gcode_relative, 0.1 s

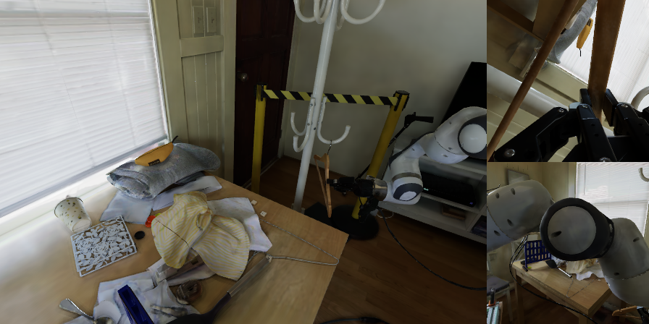R 697 -91 38, 67 74 4, -42 34 84, 19. Camera 189 689 660, 70 -47 -53, -54 -84 3

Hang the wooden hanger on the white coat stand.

G91 G1 X0.7 Y0.1 Z-0.2 A0.0 B-0.3 C0.0 S5.3
